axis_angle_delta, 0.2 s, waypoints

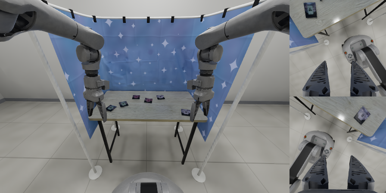R 345 -290 192, -14 -6 -99, 44 -90 0, 101. L 346 290 192, -14 7 -99, -43 -90 0, 101. Base. Camera -119 23 596, 86 -1 -50, -1 -100 0

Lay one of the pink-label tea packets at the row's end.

right position: 0.0 0.0 0.0; gripper: 10.1
left position: 0.0 0.0 0.0; gripper: 10.1
base: 1.0 0.0 0.0
